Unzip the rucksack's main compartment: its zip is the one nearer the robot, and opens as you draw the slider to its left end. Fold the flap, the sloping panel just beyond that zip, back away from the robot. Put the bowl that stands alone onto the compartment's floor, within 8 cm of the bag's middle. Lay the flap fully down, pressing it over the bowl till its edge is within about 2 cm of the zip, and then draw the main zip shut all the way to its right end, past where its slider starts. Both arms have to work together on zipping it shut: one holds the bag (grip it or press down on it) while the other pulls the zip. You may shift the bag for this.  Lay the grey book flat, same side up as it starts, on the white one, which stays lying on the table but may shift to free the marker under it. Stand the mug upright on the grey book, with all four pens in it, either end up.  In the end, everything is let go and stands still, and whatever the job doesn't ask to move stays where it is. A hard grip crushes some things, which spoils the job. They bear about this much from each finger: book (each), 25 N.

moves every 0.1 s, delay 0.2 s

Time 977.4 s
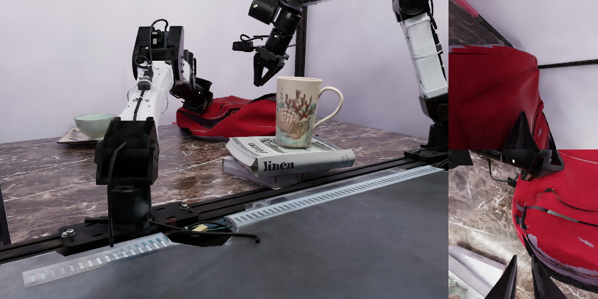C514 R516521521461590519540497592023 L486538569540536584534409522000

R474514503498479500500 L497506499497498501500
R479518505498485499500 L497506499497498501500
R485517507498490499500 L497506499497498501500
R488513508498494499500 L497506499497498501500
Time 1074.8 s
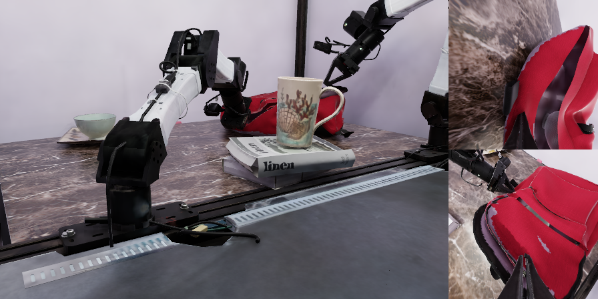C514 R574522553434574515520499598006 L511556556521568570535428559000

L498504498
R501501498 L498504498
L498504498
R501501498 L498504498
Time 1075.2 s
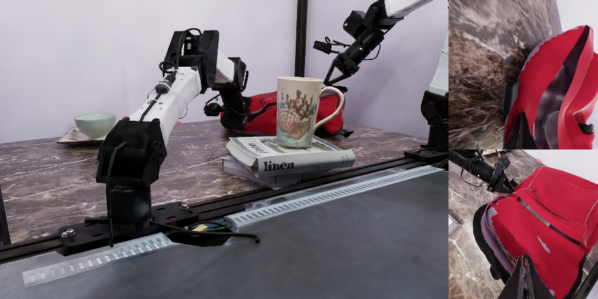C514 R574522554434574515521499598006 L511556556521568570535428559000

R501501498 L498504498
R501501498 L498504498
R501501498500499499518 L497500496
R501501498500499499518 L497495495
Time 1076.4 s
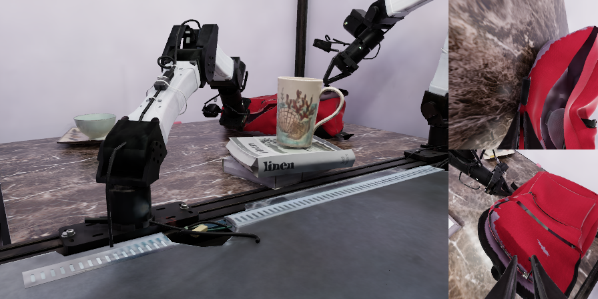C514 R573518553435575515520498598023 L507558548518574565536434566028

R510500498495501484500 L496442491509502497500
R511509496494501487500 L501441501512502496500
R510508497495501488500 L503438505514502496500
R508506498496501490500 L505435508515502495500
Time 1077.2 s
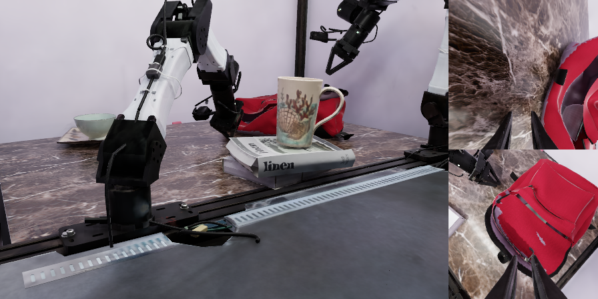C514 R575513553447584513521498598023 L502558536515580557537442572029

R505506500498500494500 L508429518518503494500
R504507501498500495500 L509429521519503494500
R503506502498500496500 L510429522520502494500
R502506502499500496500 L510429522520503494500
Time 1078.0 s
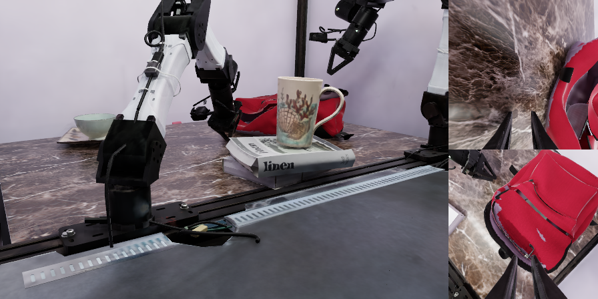C514 R576514553451587511521499598023 L501557534515582556539443573029

R501497500500500497500 L509440518517501494500
R501497500 L507455515514501495500
L506472513511501496500
R501501499 L505483511508500497500
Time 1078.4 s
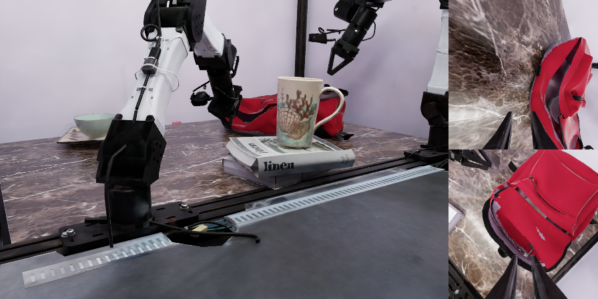C514 R576513553453588512521498598023 L502544536517576563537436567029

R501501499 L505487510507500497500
L504487510507500498500
L504487510507500497500
L504487510507500498500
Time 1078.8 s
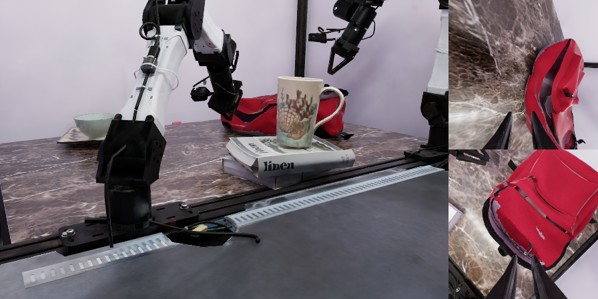C514 R577513553454588511521498598023 L502543536518575564537435566029

L503489508506500498500
L503491506504500498500
L502494503
L501496501
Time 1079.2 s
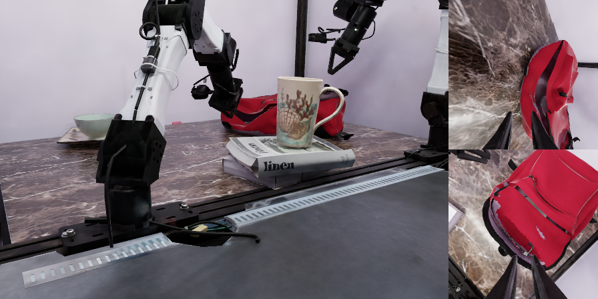C514 R577513553454588511521498598023 L503541539519571568536431562029

L500497500
L500498500
hold
hold
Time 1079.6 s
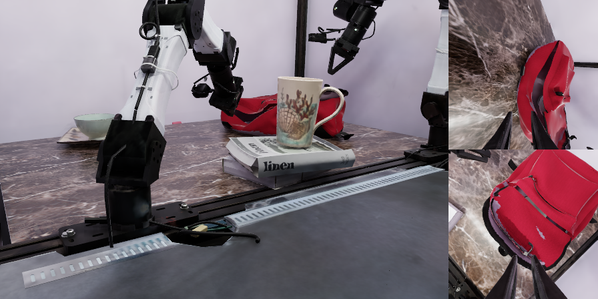C514 R577513553454588511521498598023 L503540539520570568536430561029

hold
R508499513498505497491 L492506489497504504531
R516499525497510494491 L485510479493508507531
R522499533495514492486 L480514473491511509519
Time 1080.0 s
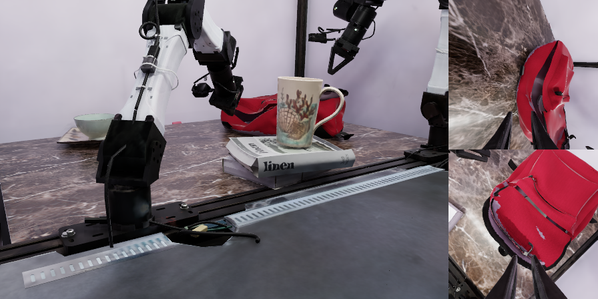C514 R576513554455589511521499598018 L503540538520571568537431562050

R524500539495517491488 L476511476490513511500
R522500539495519491491 L476510480489514512500
R518498542496520491500 L476510481488515513500
R515500529496517493500 L484508485490513511500
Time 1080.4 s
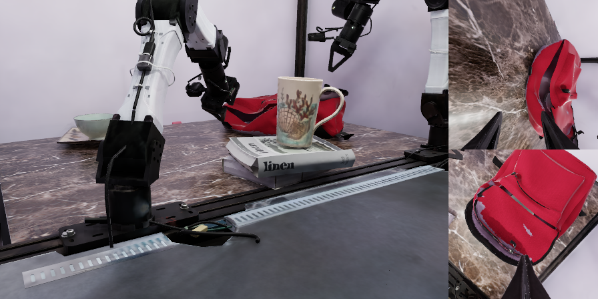C514 R580512565461591514531499595000 L496541533520576562546437562060

R514503530497518495500 L485504488492511509500
R514506532498519496500 L485506488492509509500
R513506542499521497500 L481505488492509508500
R512506537500519498500 L483504491493507507500
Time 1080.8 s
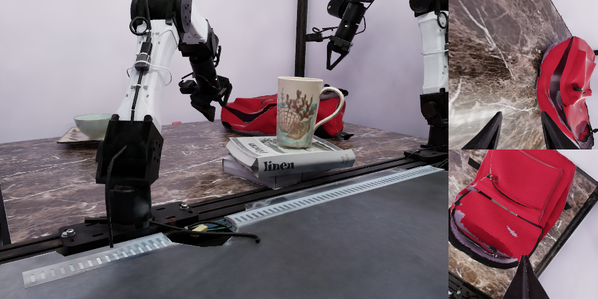C514 R581512577468593518545498589000 L490541530519582555558446561060

R512511537500517498500 L481504491494507507500
R512513538500516499500 L481504491494507507500
R510514546502516501500 L480504490493507508500
R512519550502517501500 L484502492494506506500
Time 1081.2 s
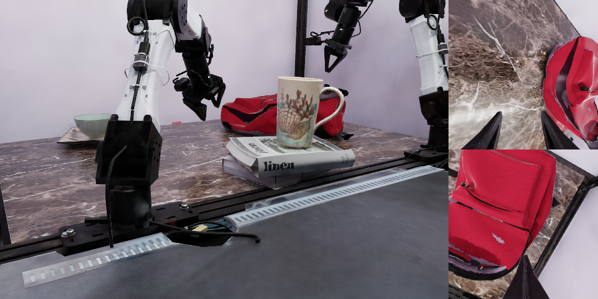C514 R582514586472594520555499583000 L485540529517584552562450560060

R512521550503517501500 L490503494496505504500
R511518550503516501500 L496507494496504503500
R510520548504514501500 L499508494496503502500
R509523546505512500500 L500507494496502502500
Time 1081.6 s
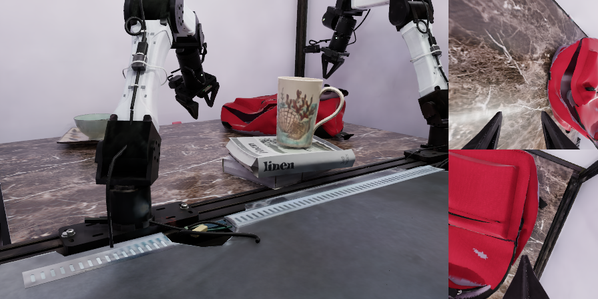C514 R584522600474594523566499575000 L481539528515585550566454559060

R509525540504510500500 L500507495496502501500
R507530534504508499500 L500506496497502501500
R506533530504506499500 L501505498
R506525523504506499500 L500504500
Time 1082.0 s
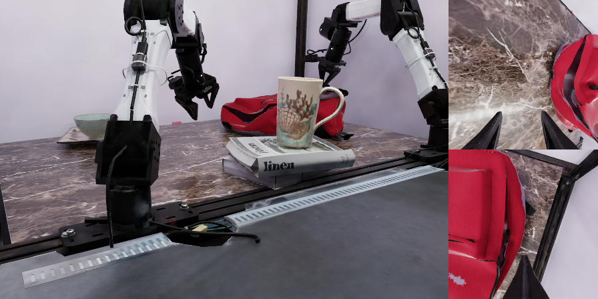C514 R584531608476594525569499572000 L481540527515587548567456559060

R507531518502505499500 L500504501
R508540513500505498500 L500504501
R508537509499505498500 L500505501
R508544505497506496500 L500506500
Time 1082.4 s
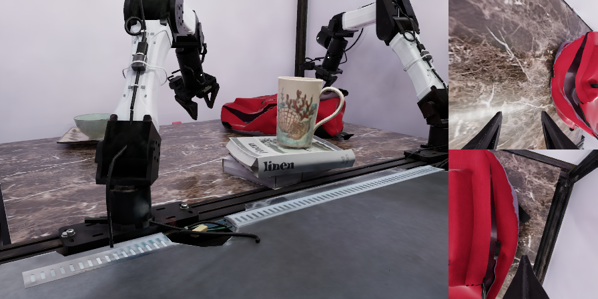C514 R583539613477594527570497571000 L481539527515587547568456558060

R507545503496506496500 L500506500
R507535503497506497500 L500506500
R500527495496506497500 L500506500
R493516487496506497500 L500505500
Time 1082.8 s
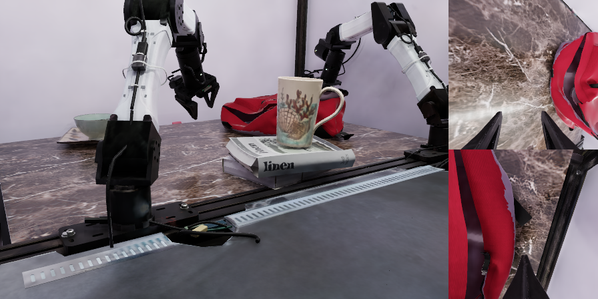C514 R584549613480595523571498570000 L481539527515587547568456559060

R484508482497506497500 L500503500
R476506478498505498500
R476503477499504498500
R481499481500504499500
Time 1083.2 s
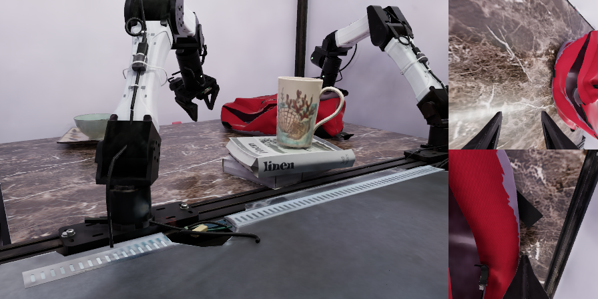C514 R579554609483597519572499569000 L481540527515587547568457559060

R485496484500504499500
R489497486499504500500
R488497485
R488498484
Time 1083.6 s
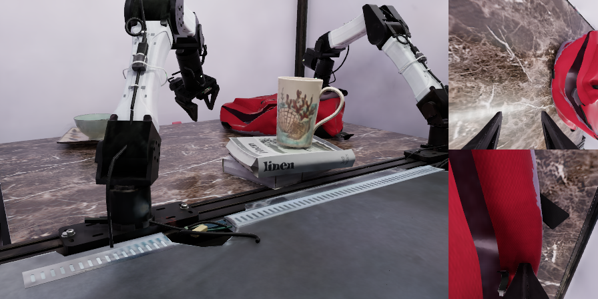C514 R575554606486597521574497567000 L481540527515587547568456559060

R488498482
R486498482
R486499482
R486499483498500501500
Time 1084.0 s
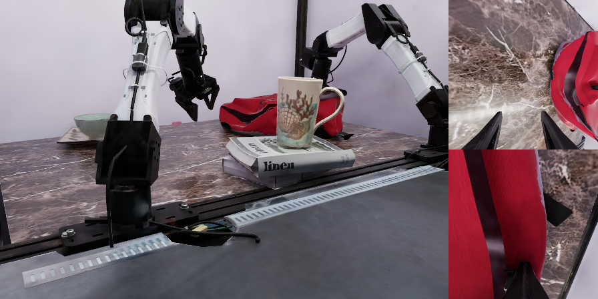C514 R573554604487597521575496566000 L481541527515587547568456559060

R487500483497500501500
R489500484497500502500
R491500485497501502500
R493500486497501502500
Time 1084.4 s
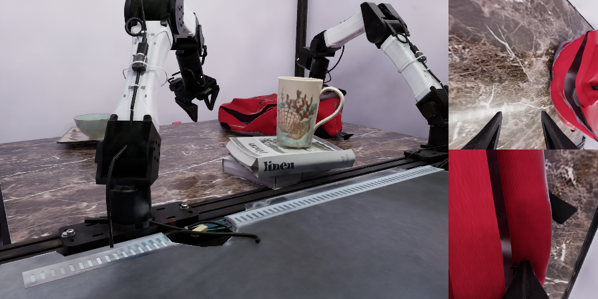C514 R571553603487597522575495566000 L481541527515587547568456559060

R494500487497501502500
R494500487497500502500
R494500487497500502500
R495500488497500501500
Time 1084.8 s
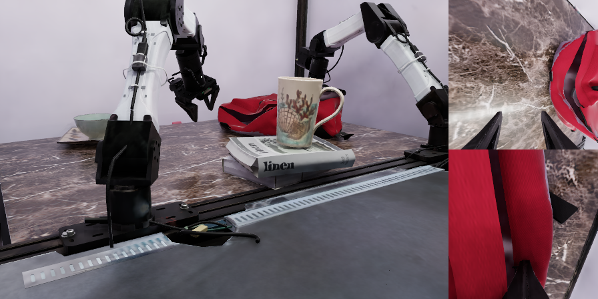C514 R571553602487597521575496566000 L481541527515587547568456559060

R496500492
R498501495
R500500497
R501500497
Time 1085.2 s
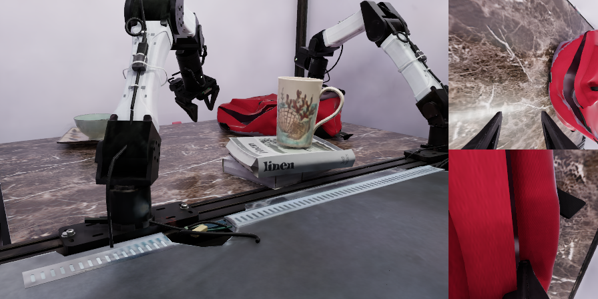C514 R569553600486597520575497566000 L481541527515587547568456559060

hold
R500500498
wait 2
R492500492
R484500485
R477500479499500499500
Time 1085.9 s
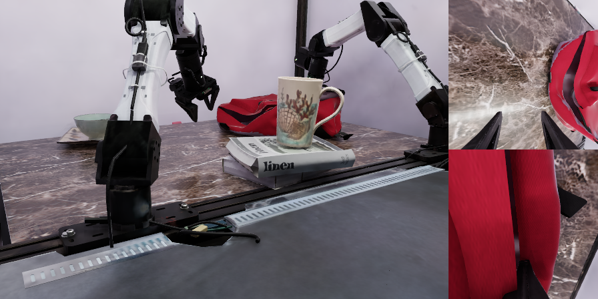C514 R569553599486597519575498566000 L481541527515587547568456559060

R473500476498500498500
R473500476498499498500
R477499478499498497500
R498494489498498496500
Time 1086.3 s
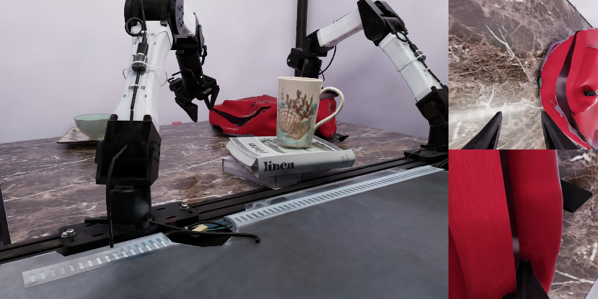C514 R560554591486598515573500568000 L481541527515587547568456559060

R518488499497498495500
R527474502497499495500
R527459503498499496500
R524453505500499497500
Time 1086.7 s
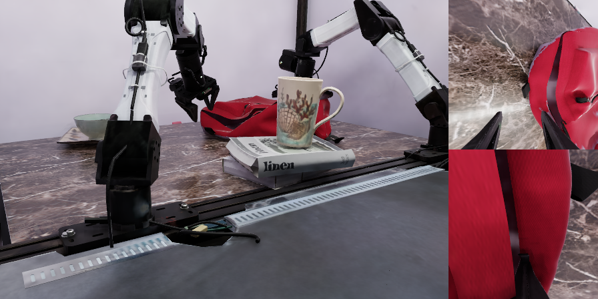C514 R559554583489599507570502571000 L481541527515587547568456559060

R520443508503499498500
R518439508504499499500
R517442508505499499500
R514444508507498499500
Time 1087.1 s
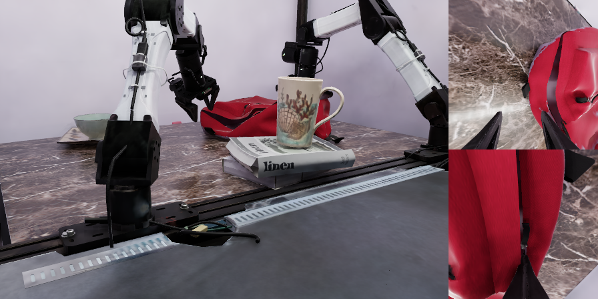C514 R561542581491600503569504572000 L481541527515587547568456559060

R511444507509496500500
R509447509510496501500
R502449503513494502525
R495451495515491503525
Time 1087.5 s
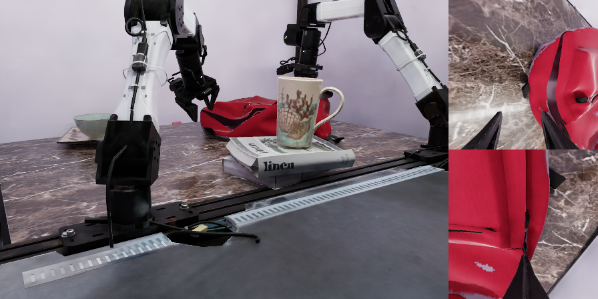C514 R562529580489599505567504574000 L481541527515587547568456559060

R494460494515491502519
R493468486514490501500
R495479483513491499500
R496486486512492499500
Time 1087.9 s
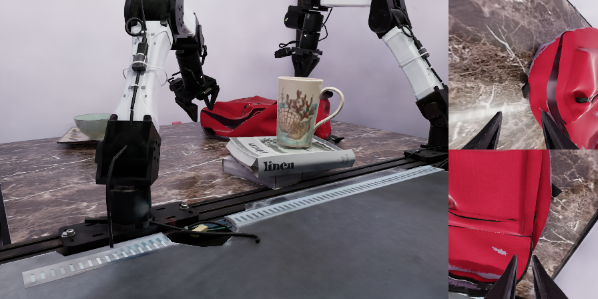C514 R558518573484598510560502580024 L481541527515587547568456559060

R494486485513491499500
R494484485513491500500
R496485484513492499500
R495484481512491499500
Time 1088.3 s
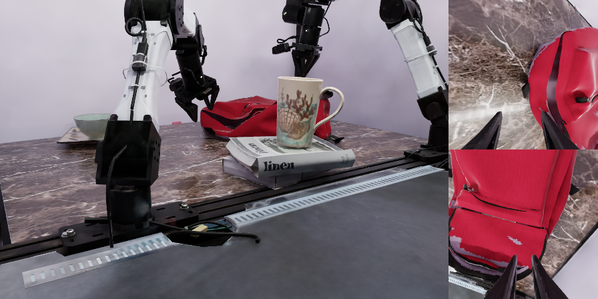C514 R556516560485598509551500586024 L481541527515587547568456559060

R494485480512491499500
R494487482511492499500
R495492484510493498500
R495495489510494497500
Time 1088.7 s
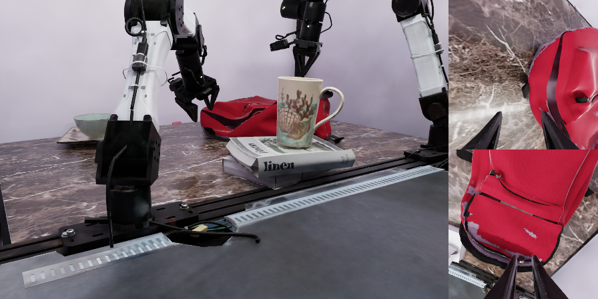C514 R554513545485598509538497592024 L481541527515587547568456559060

R496497493509495497500
R498497501509498498500
R499497504508499498500
R500497507508500498500
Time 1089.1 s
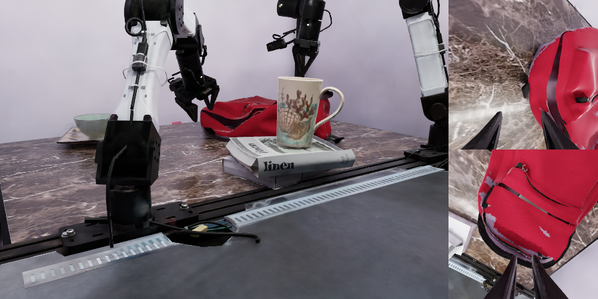C514 R552514537487599508530496595024 L481541527515587547568456559060

R500496507508500498500
R500497506508501498500
R501498507507501498500
R501498508507501498500
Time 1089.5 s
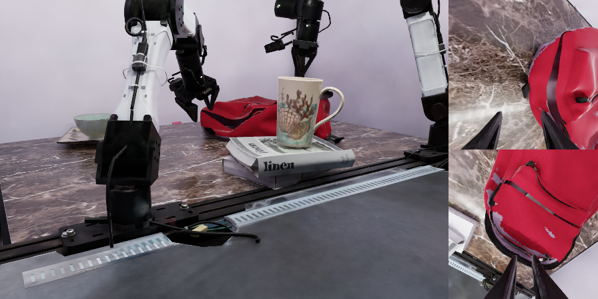C514 R550515534488599508526495596024 L481541527515587547568456559060

R501498508507501498500
R501498509507502498500
R502498511507502498500
R503498514507503499500
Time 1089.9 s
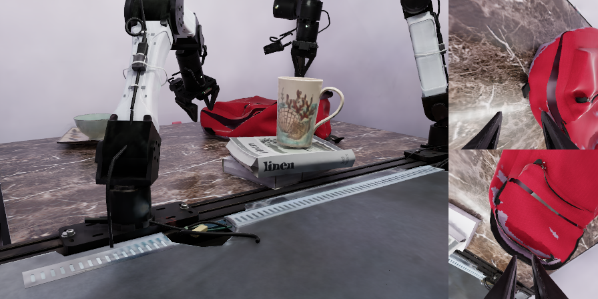C514 R550515531489599508524495597024 L481541527515587547568456559060

R503498516507503499500
R503497517507503499500
R502496517508503500500
R502496517508503500500
